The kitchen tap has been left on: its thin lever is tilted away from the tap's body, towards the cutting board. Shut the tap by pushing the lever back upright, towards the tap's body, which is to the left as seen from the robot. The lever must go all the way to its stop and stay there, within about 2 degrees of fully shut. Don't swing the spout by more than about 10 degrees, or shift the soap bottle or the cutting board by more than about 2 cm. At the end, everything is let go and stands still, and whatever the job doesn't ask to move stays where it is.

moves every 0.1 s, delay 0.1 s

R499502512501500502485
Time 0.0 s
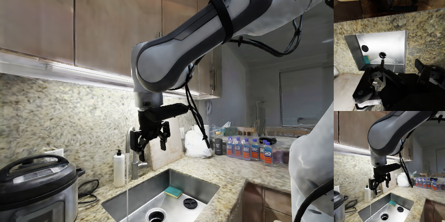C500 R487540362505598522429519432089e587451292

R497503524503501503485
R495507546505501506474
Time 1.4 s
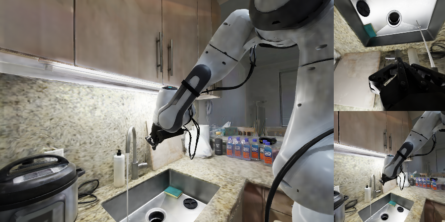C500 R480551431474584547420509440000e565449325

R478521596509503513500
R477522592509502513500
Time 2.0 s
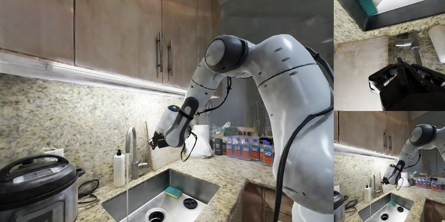C500 R475561467462572558417501444000e553461354

R479510535505500505500
R484503523504500503500
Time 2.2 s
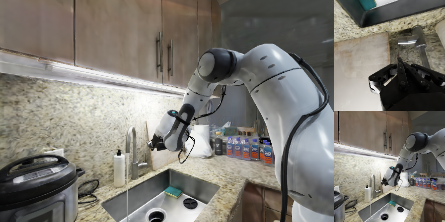C500 R472565473460570559417500445000e550466359

R490498515503500502500
R494494511503501502500
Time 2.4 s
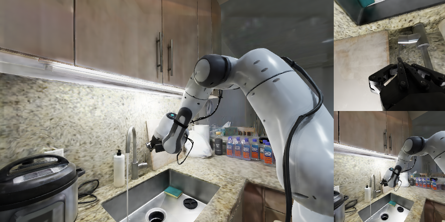C500 R470567476460569560417500444000e548469361

R496493508
R497494506
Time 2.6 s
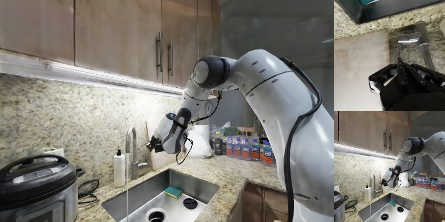C500 R469566477459568561417500444000e547469362

R497495505
R498497505
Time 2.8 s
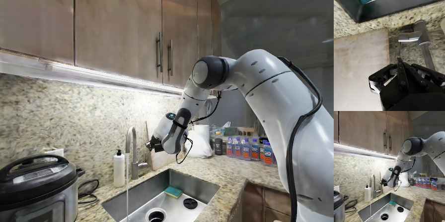C500 R469566477459568561417500445000e546470361

R499498504
R500500502
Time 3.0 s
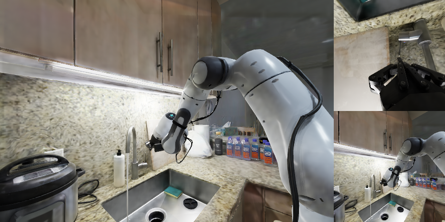C500 R469565478459567562417500445000e546470361

hold
hold
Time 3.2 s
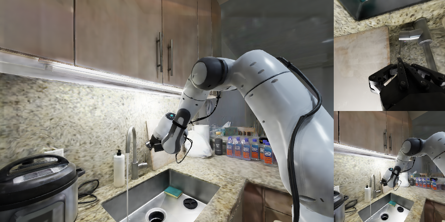C500 R469565478459567562417500445000e546470362

hold
hold
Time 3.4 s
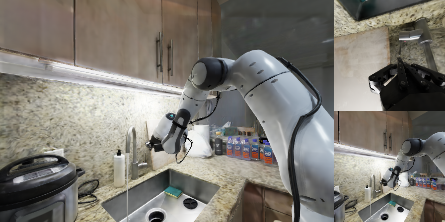C500 R469565478459567562417500445000e545470362

hold
R497507507
R494515513
R491523520
R489529525
